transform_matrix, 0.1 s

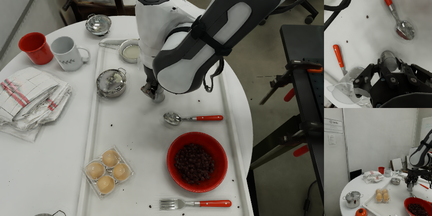R 599 -58 45, 0 0 -100, 51 86 0, 40. Camera 567 308 645, 2 -45 -89, -100 -5 0
matrix: -0.859 0.512 -0.002 0.599 0.512 0.859 0.003 -0.058 0.003 0.002 -1.000 0.045; gripper: 0.040

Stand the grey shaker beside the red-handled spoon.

matrix: -0.859 0.512 0.001 0.598 0.512 0.859 0.002 -0.058 0.001 0.002 -1.000 0.047; gripper: 0.000
